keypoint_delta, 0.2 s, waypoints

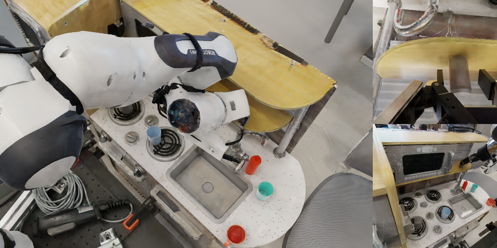R 134 866 527, 40 76 52, -80 0 60, 50. Camera 1149, 0 88 48, 100 0 0

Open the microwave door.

R473475478484513492490512486
